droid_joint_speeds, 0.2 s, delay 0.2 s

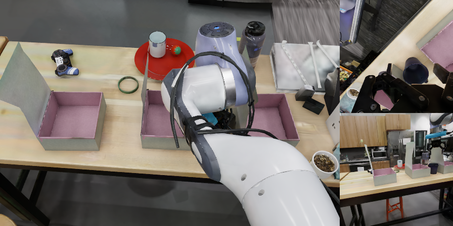R joints -8 -22 -1 -124 -4 100 60, 421 -91 207, -6 -6 -100, 93 37 -8, 88. Camera 5 175 941, 55 -19 -81, -32 -95 0

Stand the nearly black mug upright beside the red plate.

[-0.06, 0.30, -0.01, 0.21, -0.11, 0.16, 0.75, 0.00]
